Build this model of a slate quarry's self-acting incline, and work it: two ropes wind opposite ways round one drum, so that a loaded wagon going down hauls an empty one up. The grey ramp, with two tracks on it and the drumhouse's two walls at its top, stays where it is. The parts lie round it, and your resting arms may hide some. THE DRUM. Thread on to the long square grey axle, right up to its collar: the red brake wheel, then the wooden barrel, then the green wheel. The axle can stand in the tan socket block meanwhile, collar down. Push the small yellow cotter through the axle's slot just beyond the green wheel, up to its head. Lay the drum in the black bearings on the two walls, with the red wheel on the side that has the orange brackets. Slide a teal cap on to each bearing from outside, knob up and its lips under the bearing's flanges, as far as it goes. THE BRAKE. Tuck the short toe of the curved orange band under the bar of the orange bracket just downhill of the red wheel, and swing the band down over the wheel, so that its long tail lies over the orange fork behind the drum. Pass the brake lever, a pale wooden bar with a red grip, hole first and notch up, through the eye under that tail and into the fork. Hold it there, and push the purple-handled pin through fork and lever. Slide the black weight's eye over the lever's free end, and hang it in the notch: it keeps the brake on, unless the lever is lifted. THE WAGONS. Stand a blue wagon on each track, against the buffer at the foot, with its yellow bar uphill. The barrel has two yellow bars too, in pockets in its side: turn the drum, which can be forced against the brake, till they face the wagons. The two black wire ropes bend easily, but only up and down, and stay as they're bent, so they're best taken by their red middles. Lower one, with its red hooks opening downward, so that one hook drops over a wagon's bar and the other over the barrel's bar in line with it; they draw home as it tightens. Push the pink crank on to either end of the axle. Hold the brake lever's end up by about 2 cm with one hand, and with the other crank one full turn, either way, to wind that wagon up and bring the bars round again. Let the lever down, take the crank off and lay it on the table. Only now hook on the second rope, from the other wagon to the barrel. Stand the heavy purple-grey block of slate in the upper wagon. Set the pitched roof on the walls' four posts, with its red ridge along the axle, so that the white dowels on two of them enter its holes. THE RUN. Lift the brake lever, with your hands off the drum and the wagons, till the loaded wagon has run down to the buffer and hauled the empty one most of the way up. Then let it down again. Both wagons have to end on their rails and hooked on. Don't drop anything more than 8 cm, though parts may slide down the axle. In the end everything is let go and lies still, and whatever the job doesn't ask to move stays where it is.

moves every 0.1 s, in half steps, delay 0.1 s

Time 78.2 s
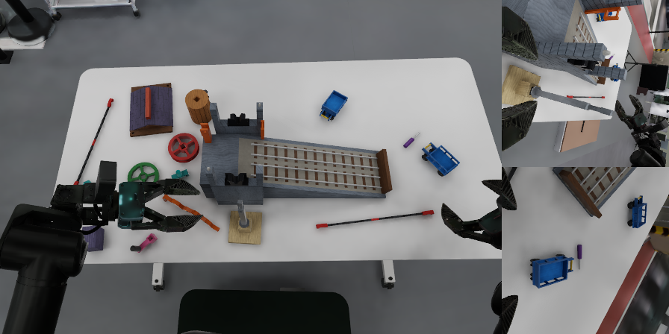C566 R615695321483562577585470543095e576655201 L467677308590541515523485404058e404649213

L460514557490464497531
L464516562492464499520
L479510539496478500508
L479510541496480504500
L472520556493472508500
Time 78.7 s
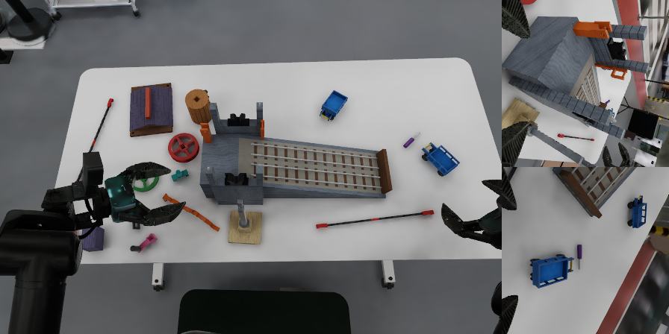C566 R615695321483562577585470543095e576655201 L458681320583543536548478415095e408652213

L481510543498480506500
L485512541500480506500
L478524557499472510500
L487516543499480508500
L489520541497482510500
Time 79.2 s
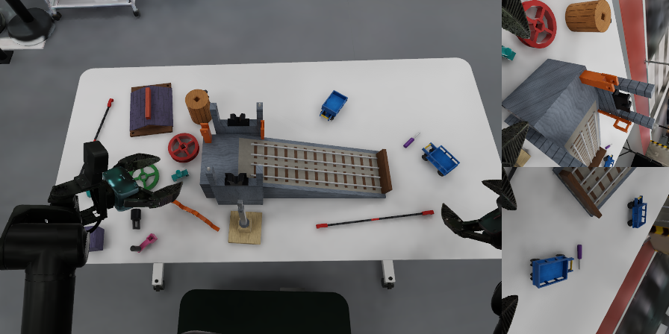C566 R615695321483562577585470543095e576655201 L452687333569550552568480429095e413654216

L480530553499476516500
L491522543499482510500
L493522538499486510500
L487526543501484514500
L495524538499484512500
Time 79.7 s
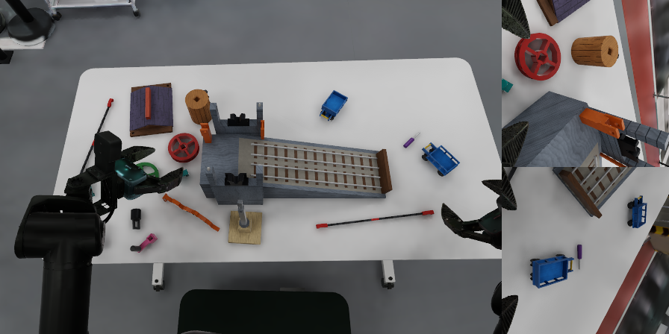C566 R615695321483562577585470543095e576655201 L446693344552558563581488443095e417656221

L500516522499490508500e499498514
L503512518500494506500e493496512
L497516518499494508500
L501514518499494508500
L505512514500494506500
